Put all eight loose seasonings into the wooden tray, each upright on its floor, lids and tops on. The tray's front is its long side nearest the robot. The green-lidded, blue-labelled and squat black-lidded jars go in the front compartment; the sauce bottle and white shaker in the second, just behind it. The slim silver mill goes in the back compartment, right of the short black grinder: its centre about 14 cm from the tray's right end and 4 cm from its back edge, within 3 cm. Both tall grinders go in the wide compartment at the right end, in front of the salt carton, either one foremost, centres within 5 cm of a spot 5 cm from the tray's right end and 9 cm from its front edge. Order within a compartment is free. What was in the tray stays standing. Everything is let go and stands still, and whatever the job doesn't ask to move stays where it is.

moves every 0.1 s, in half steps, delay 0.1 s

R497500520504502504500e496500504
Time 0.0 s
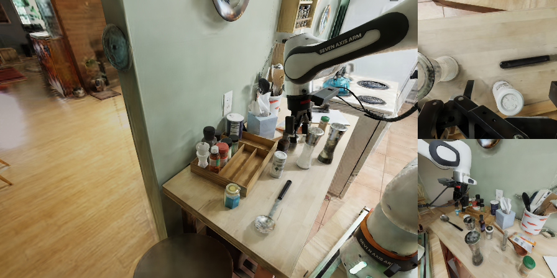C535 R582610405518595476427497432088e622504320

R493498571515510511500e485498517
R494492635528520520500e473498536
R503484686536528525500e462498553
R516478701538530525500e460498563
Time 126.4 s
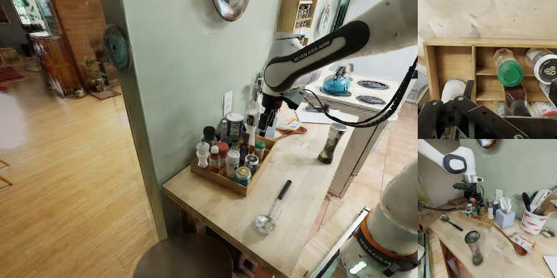C535 R556615425500600500445500416088e613504330

hold
R533494516500508500500e506500496
R622484547502524498500e519500487
R740470575502546498500e534498471
R709472559502538500500e532498472
R769462539502548502500e539500451
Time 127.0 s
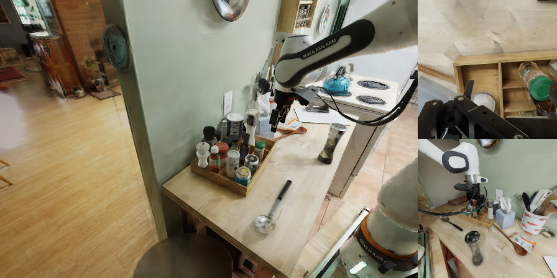C535 R576614434502600500435501424088e615504329

R797460499502554504500e537502435
R723470484502542504500e530502442
R714474459502540504500e525504436
R647482451502530504500e516504445
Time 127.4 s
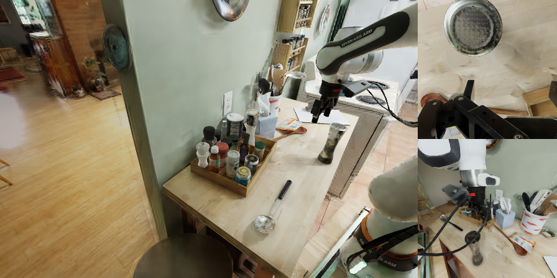C535 R620608438501600499417501444088e620504325

R583490460502518502500e509504457
R530496472502508502500
R495500482
R485504487
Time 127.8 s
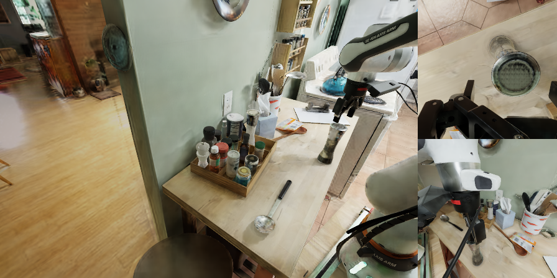C535 R636606434501600499412500453088e621504321

R485504489
R485502489
R487500493
R490498495
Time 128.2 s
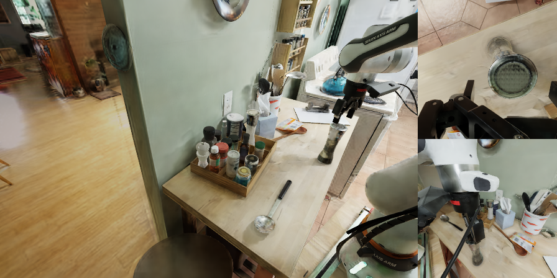C535 R635607433501600499412500452088e621504320

R494498498
hold
R500502504
R500502506
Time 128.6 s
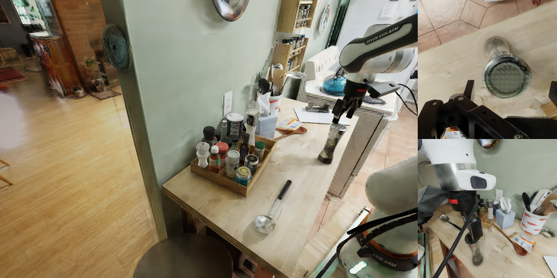C535 R634606432500600499412500452088e621504318

R500502506
R500502504
R502502504
R502502504
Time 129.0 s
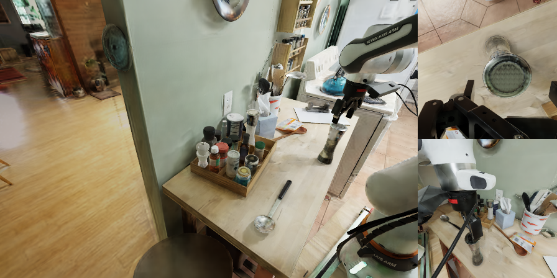C535 R634606432500600500412500453088e621504318

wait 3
R502532502
R502562502
R502572500
R502564498
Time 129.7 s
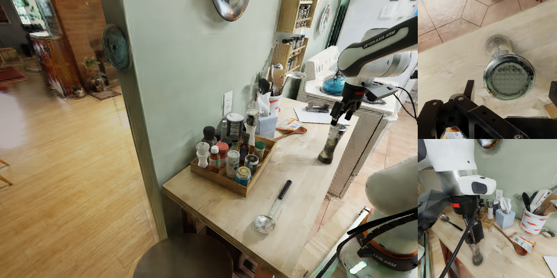C535 R634612433501600501412501453088e621504320

R504546498
R502526500
R502512500
R500504500500500504460
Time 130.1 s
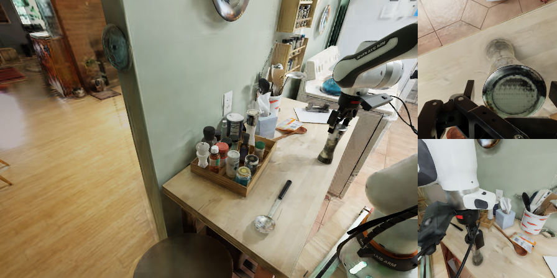C535 R634618432502600500412501453088e621504324

R500502500500500504460
R500500500500500504460
R500500500500500504460
R498502500500500504460
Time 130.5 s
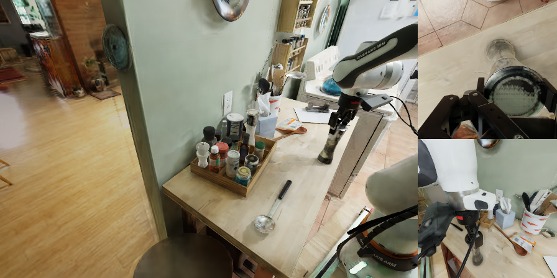C535 R634618433501600500412501453065e621504324

R498502498500500504460
R498502498500498502460
R498502498500498502460
hold
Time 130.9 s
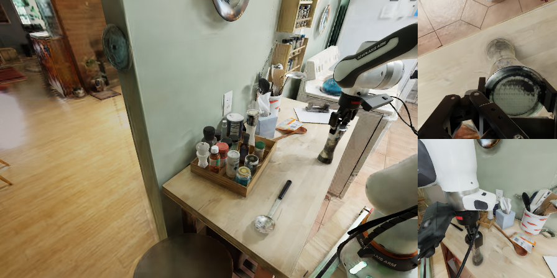C535 R634618433501600500411501454064e621504324

hold
hold
R498502498
R498464500
R496426500
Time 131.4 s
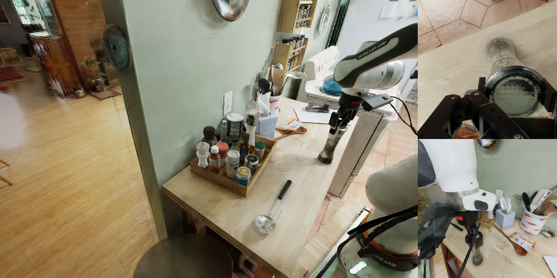C535 R634618433500600500412500453064e621504324

R493388513
R490356527
R483346545
R480350556
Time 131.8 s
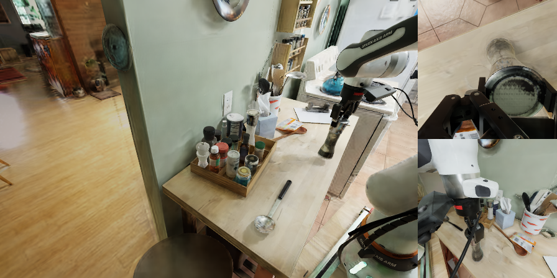C535 R633608434499600500412499452064e621504321

R485390543
R492430529
R499462514496504496490
R503476508496506496490
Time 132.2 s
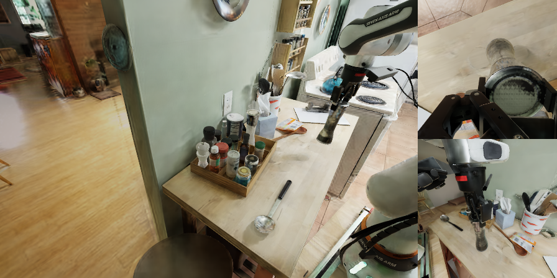C535 R631594440498600502413500451064e621504321

R502478506496506496490
R502474506498506496490
R502476506500506496490
R504482504
